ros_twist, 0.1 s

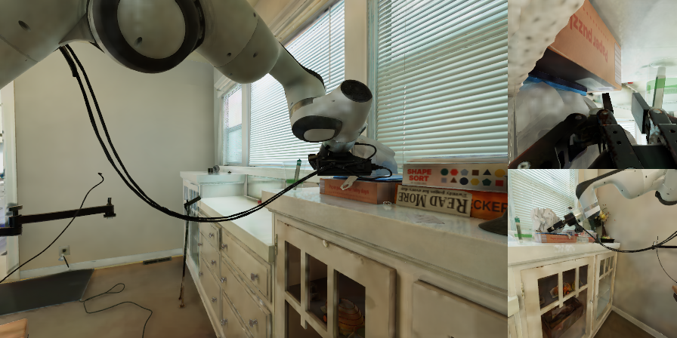R 879 47 81, 57 63 -53, -75 67 0, 26. Camera 187 -447 114, 62 78 -3, 78 -62 -1

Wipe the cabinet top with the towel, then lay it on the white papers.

twist: {linear: {x: 0.004, y: -0.005, z: -0.005}, angular: {x: 0.03, y: 0.02, z: -0.02}}
gripper: {position: 0.000}
